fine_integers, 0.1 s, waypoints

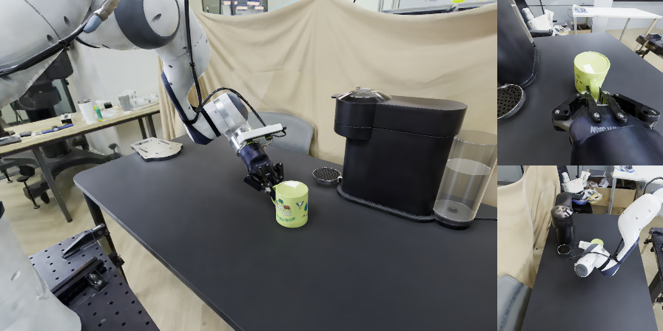R 586 -3 52, -19 -81 -55, -98 21 2, 17. Camera 89 -421 472, 61 65 -45, 71 -71 -6
58575,-334,5243,14230,-17468,7439,1703

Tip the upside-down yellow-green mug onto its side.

58728,-1235,9244,15248,-19533,6100,0
